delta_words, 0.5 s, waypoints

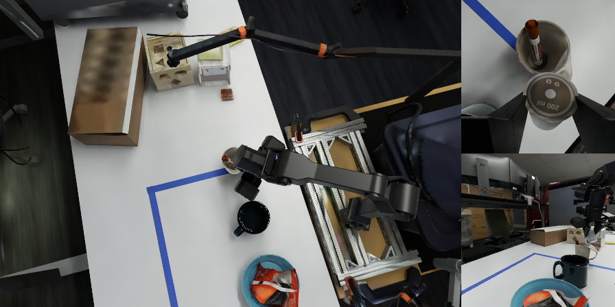R 66 910 208, -25 93 27, 53 -10 84, 36. Camera 1078, 0 96 26, 100 0 0

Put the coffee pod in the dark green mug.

R right 7 down 26 near 148 tipnear 12 ccw 32 tipright 20 close 5
